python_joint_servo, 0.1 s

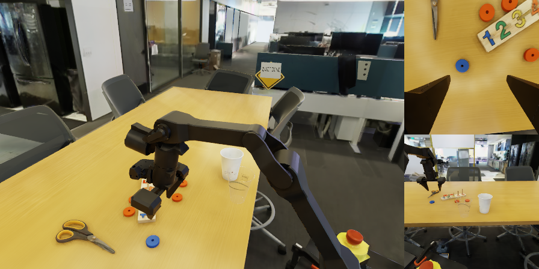R joints 18 127 122 -75 0 0, 445 142 110, 16 5 -99, 30 -95 0, 86. Camera 35 457 559, 59 -69 -42, -75 -66 3
arm.servo_j([0.310, 2.211, 2.126, -1.316, 0.003, 0.002])
arm.gripper.move(0.086)

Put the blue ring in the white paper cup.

arm.servo_j([0.364, 2.380, 2.264, -1.406, 0.006, 0.004])
